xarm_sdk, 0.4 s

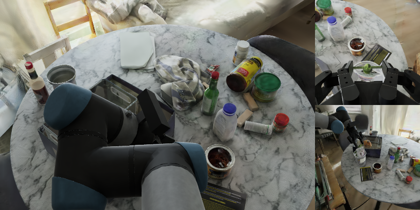R 466 -158 239, -4 -65 -76, -100 2 4, 54. Camera 146 -10 806, 62 -22 -76, -33 -94 0
arm.set_servo_cartesian([465.9, -158.4, 239.1, 177.3, -40.3, -89.4])
arm.set_gripper_position(543)

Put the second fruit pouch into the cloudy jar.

arm.set_servo_cartesian([466.6, -157.7, 201.9, 177.2, -40.2, -89.2])
arm.set_gripper_position(140)
